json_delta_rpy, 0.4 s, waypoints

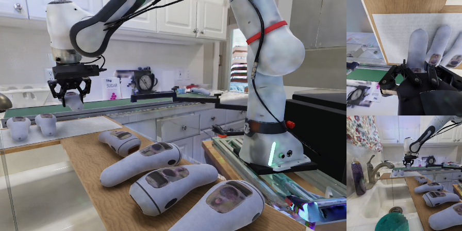R 652 -239 109, 10 -36 -93, 89 44 -8, 60. Camera 400 591 237, -16 -96 -22, -99 17 0

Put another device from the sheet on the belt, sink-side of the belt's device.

{"arm": {"position": {"x": -7.5, "y": 4.3, "z": 8.7}, "rotation": {"roll": 0.6, "pitch": 1.3, "yaw": 0.0}, "grip": 0.22}}
